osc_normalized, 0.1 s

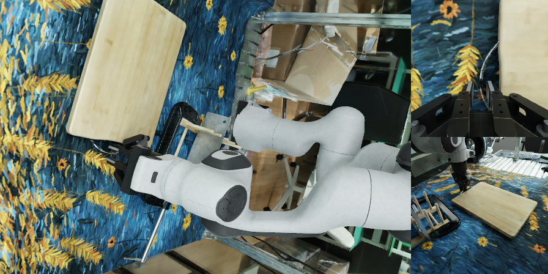R 546 94 21, -1 -1 -100, -14 -99 1, 20. Camera 1067 -76 634, -81 11 -58, -59 -20 78

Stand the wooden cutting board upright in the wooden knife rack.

[-0.003, 0.001, 0.017, 0.000, 0.000, 0.000, 0.55]
